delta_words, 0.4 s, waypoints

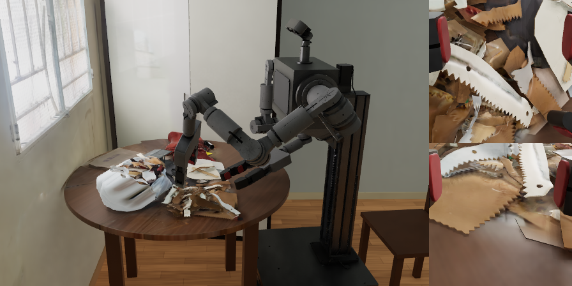R 73 826 1778, -83 25 -49, -48 9 87, 106. L -124 780 1757, -8 82 57, 38 -51 77, 106. Camera 880, 0 34 94, 100 0 0

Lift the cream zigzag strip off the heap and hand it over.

R left 3 away 4 cw 1 tipleft 1 close 1 L down 1 tipaway 0
